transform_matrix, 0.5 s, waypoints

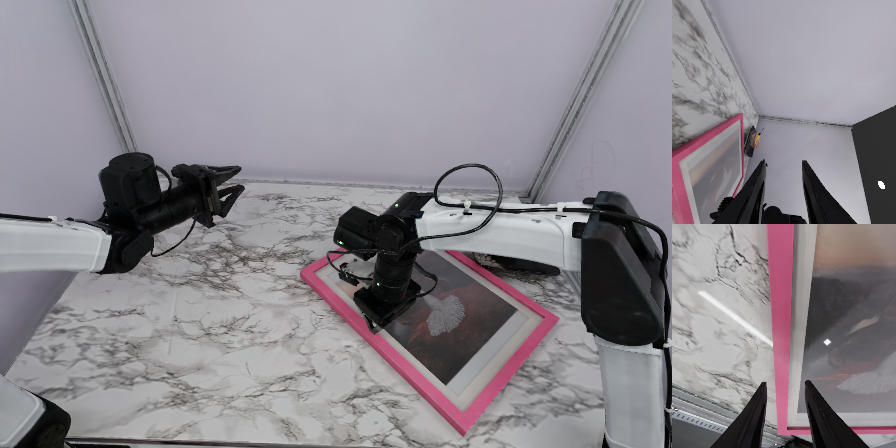R 234 -77 69, 1 1 -100, 67 -74 0, 38. L 405 200 247, 77 -63 -6, 11 4 99, 37. Camera -167 24 640, 76 -2 -65, 1 -100 4
right matrix: 0.740 0.673 0.012 0.234 0.673 -0.740 0.009 -0.077 0.015 0.001 -1.000 0.069; gripper: 0.038
left matrix: 0.623 0.115 0.774 0.405 0.775 0.044 -0.630 0.200 -0.106 0.992 -0.062 0.247; gripper: 0.037

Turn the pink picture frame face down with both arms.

right matrix: 0.744 0.668 -0.003 0.229 0.668 -0.744 -0.008 -0.079 -0.007 0.004 -1.000 0.066
left matrix: 0.623 0.115 0.774 0.405 0.775 0.044 -0.631 0.199 -0.106 0.992 -0.062 0.247; gripper: 0.038
